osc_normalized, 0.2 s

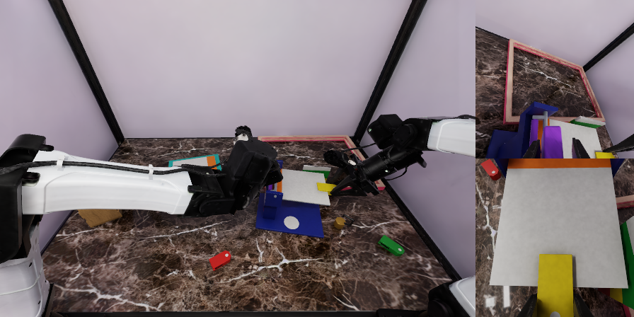R 288 -260 152, 8 65 -76, 99 -16 -3, 28. L 311 -74 227, 84 -43 -32, -17 -79 59, 26. Camera -89 1 581, 76 1 -65, 0 -100 -1

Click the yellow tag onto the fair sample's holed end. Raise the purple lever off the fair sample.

[-0.001, 0.000, 0.003, 0.000, 0.000, 0.000, 1.00, -0.013, -0.055, 0.029, 0.192, -0.110, -0.048, 0.43]
